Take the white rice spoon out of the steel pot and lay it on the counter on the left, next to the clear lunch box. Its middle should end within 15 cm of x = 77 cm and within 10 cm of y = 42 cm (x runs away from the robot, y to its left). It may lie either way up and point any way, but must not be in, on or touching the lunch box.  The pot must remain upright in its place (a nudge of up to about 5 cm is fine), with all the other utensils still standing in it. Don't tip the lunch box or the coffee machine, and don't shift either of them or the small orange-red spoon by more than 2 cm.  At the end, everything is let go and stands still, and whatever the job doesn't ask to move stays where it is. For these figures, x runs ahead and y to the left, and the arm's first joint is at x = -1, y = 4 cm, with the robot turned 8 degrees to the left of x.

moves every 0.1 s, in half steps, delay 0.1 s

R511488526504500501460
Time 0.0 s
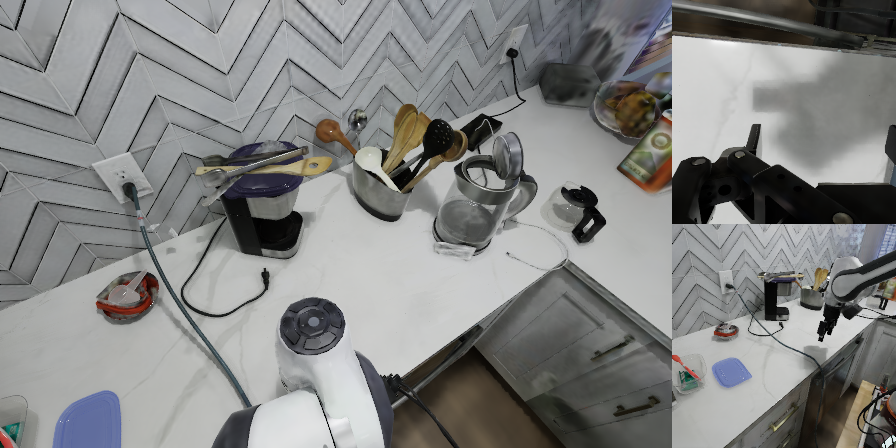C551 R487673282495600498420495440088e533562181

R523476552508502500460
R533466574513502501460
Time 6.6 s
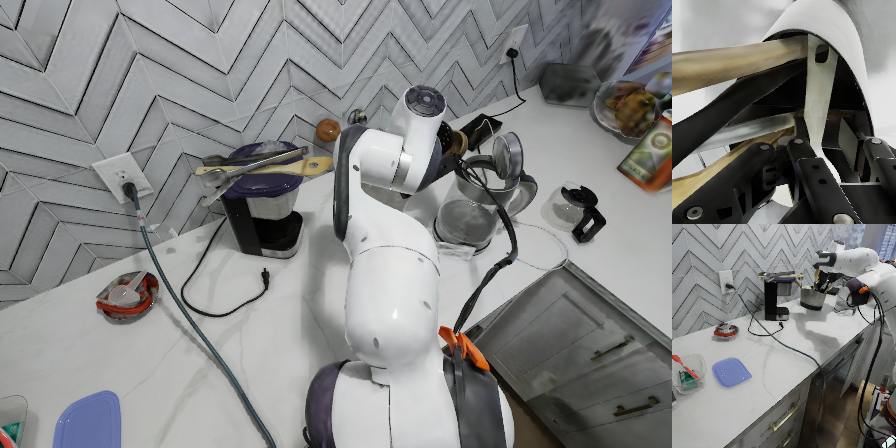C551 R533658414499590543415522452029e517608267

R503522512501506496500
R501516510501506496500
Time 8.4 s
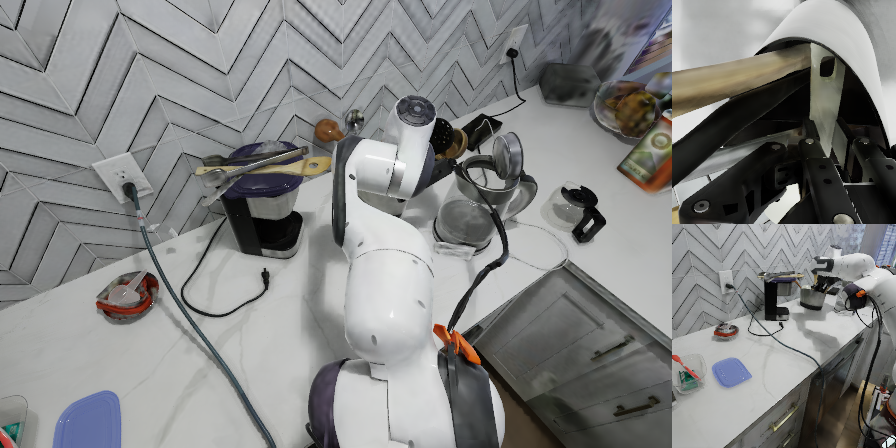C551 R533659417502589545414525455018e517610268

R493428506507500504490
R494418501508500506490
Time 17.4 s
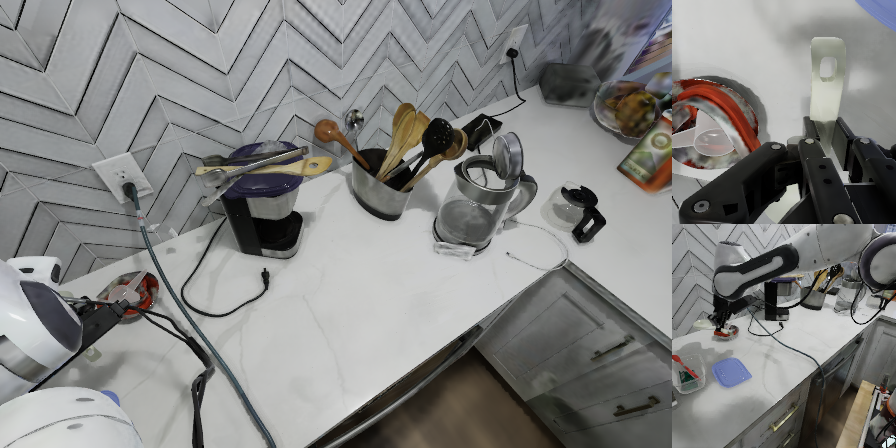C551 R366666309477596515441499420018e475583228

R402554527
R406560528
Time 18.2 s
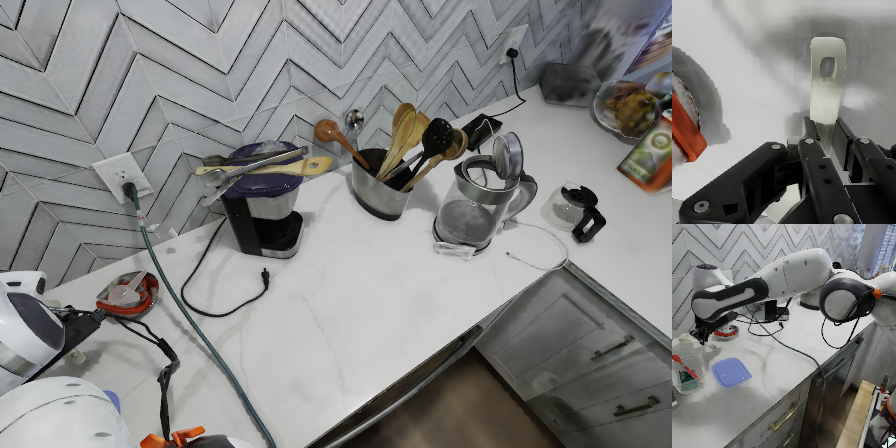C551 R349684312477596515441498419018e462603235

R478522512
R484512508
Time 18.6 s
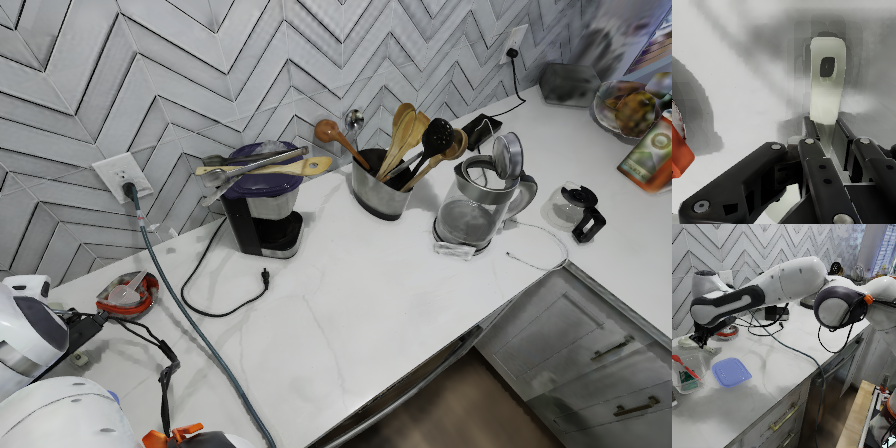C551 R347687313478596515441498419018e460606236

R487500505500504502517
R489500505500504502517
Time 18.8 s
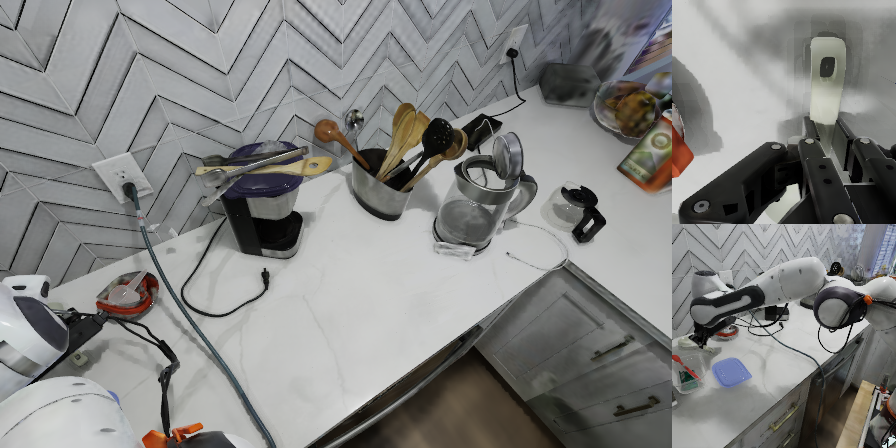C551 R347687313477596515441498419025e460607236

R491500504500504502510
R490500502
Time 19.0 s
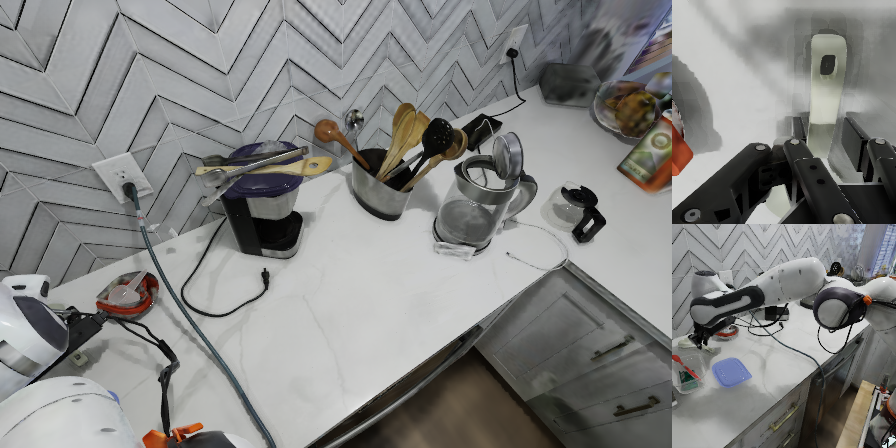C551 R347687313477596515441498420035e460607236

R492500502
R494502500
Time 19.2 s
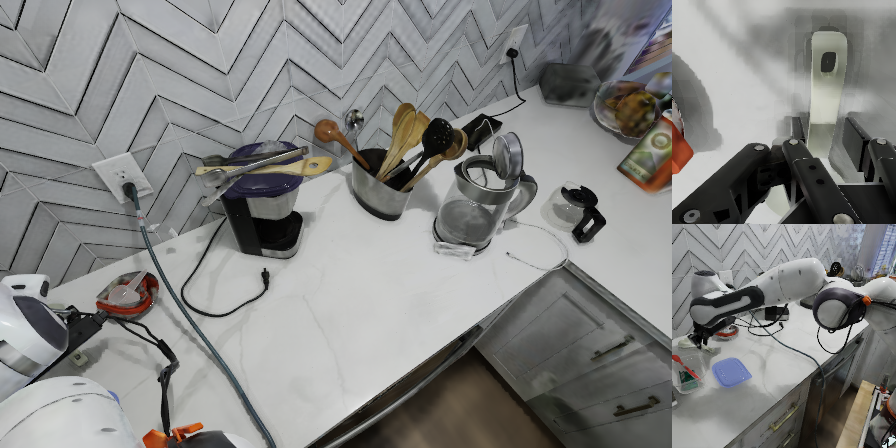C551 R346687314477596515440498420035e460608236

R496502499
hold
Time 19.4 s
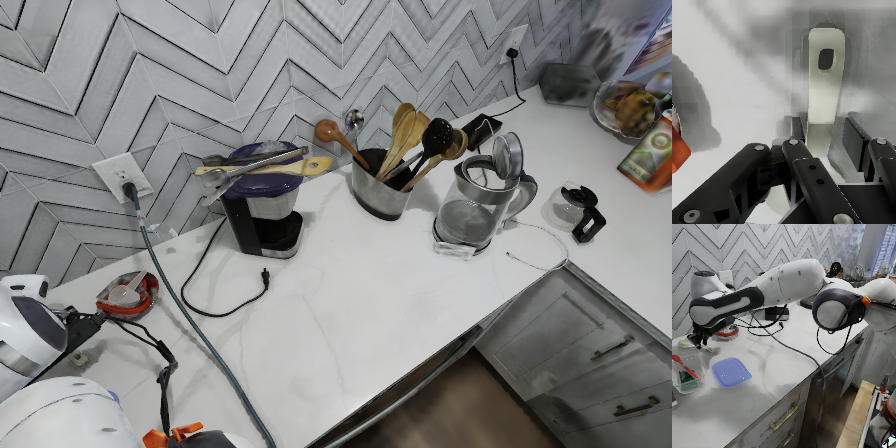C551 R346687313477596515440498420035e459608236

hold
hold
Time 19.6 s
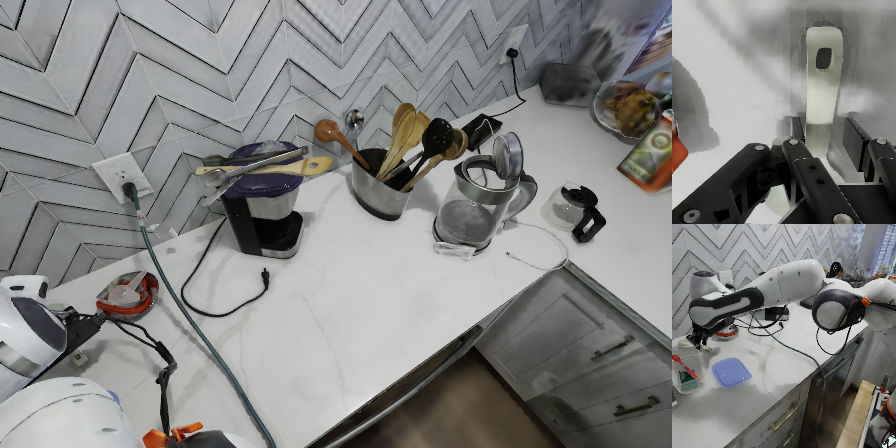C551 R346687313477596516439498421035e459608236

hold
R506476499
R509452496
R513424495500500500518
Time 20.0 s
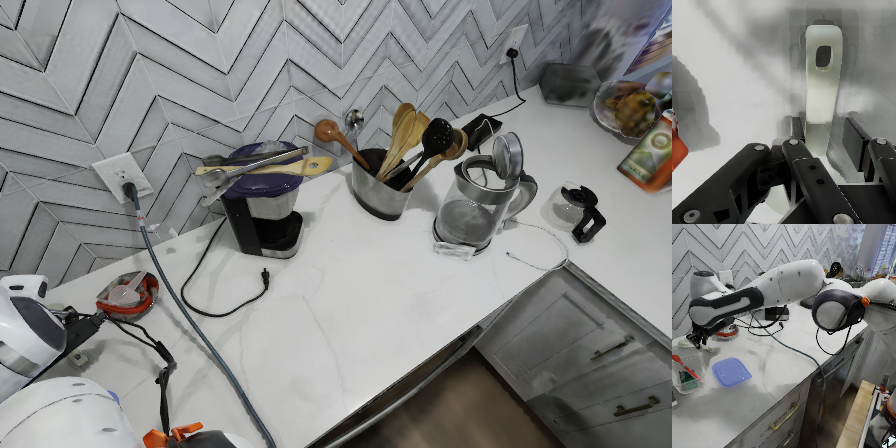C551 R345686314477596516439498421035e460608236

R516402492500500500518
R529380482498500499540
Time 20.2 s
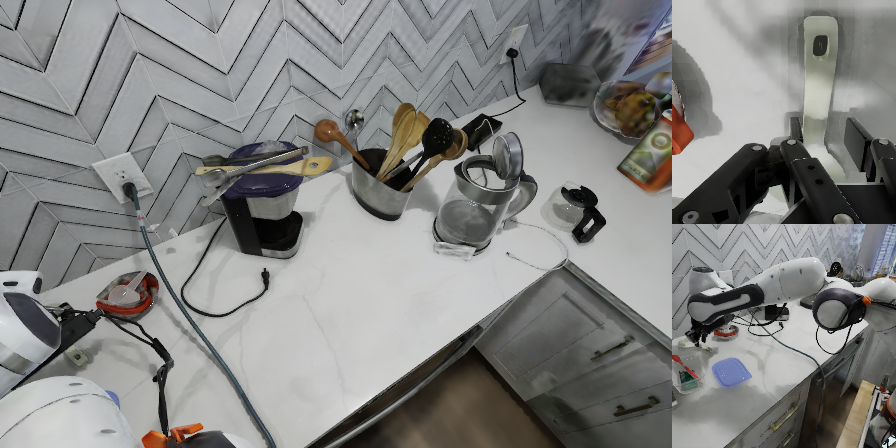C551 R345680314476596516439498421046e460606236

R537366476498500499540
R534400479498500499533
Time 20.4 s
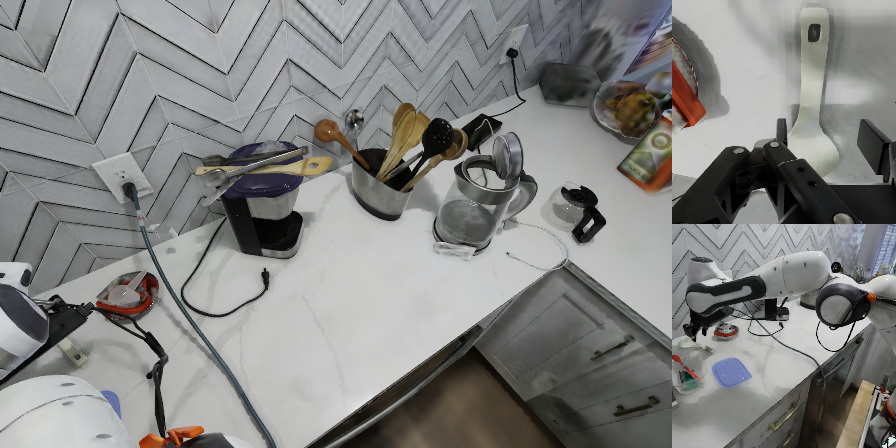C551 R347671313476596516439498421064e462602235

R528440481498500499524
R521482484498500499514
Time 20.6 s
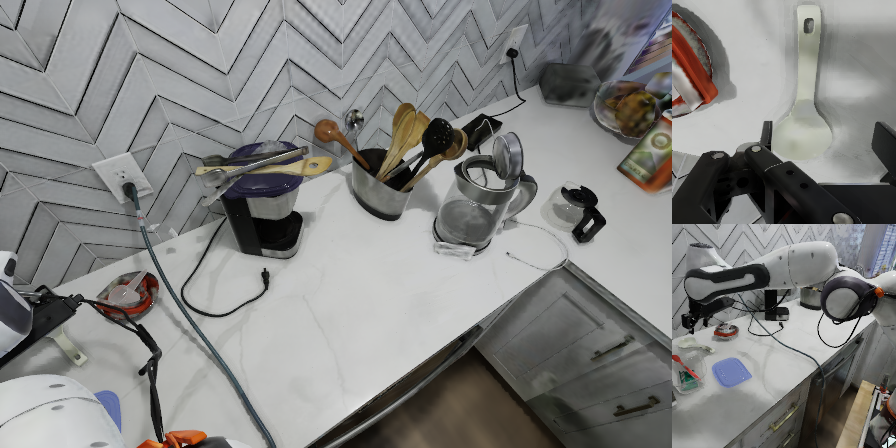C551 R348662312476596517439499421082e463599234

R517506487498500499505
R515512488
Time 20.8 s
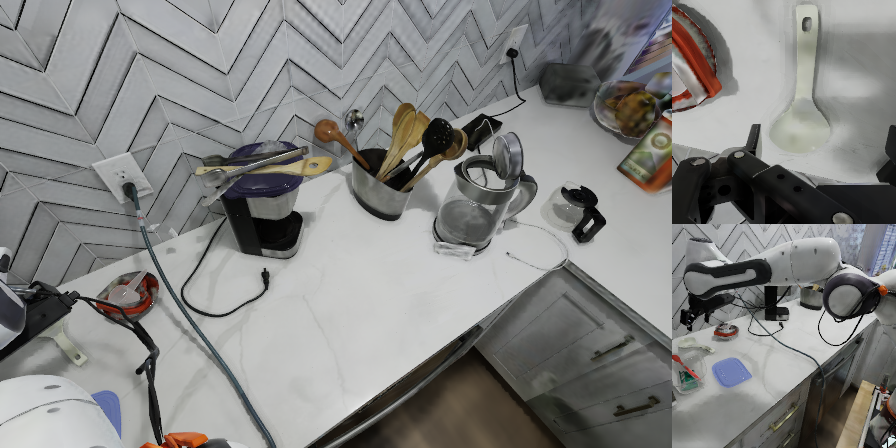C551 R349663312477596516439499421088e464599233

R514508490
R510502491
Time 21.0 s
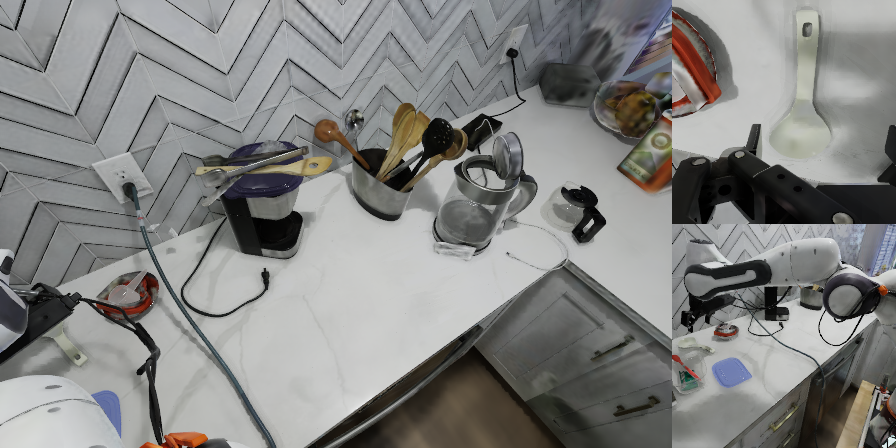C551 R349663312477596516439499421088e464598233

R508498492
R505500495
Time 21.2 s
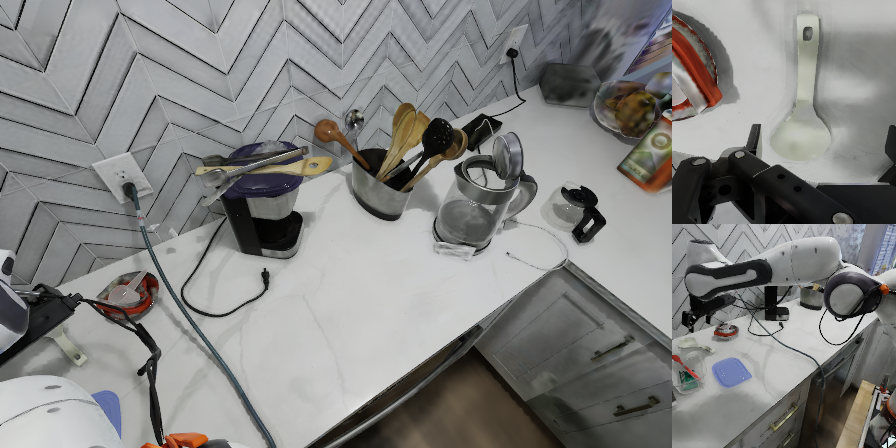C551 R350663311477596516439499421088e465597233

R503502495
R500504498
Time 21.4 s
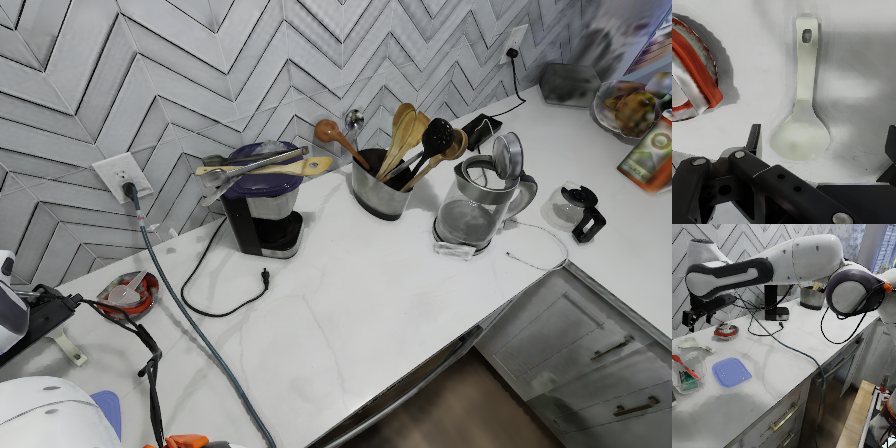C551 R350663311477596516439499421088e465596233

R498504500
R496504501
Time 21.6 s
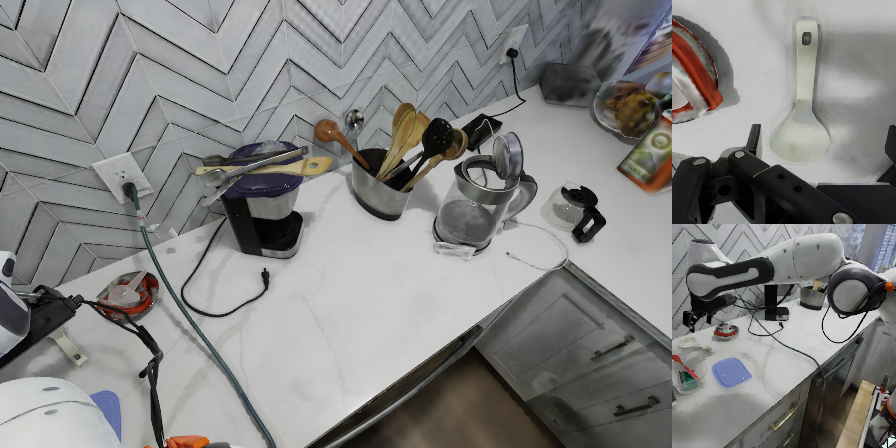C551 R351663311477596516439499421088e465596232

R496502501
R496500501
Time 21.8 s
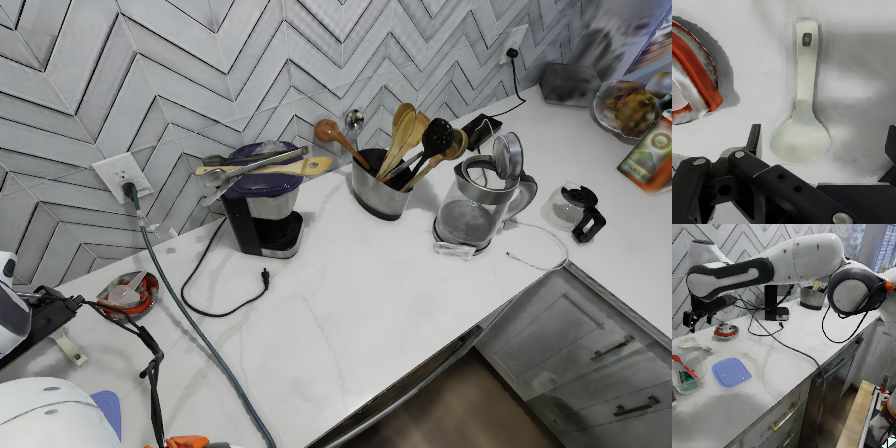C551 R350663310477596515439498421088e465596232

R496500501
R496500501
R496500501
R496500501
R496500501
hold
R497500503
R497500503
R497500503
R497500503
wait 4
